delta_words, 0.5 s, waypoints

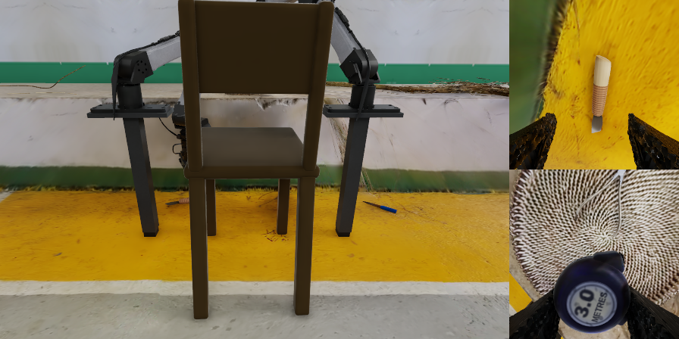R -1 127 1254, -22 97 10, 48 2 88, 57. L -237 479 1034, -4 99 15, 44 15 -89, 69. Camera 585, 0 39 92, 100 -1 0

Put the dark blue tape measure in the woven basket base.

R right 2 up 6 away 9 tipaway 1 cw 2 close 41 L left 10 down 34 near 18 tipnear 2 cw 4 tipleft 1 open 1
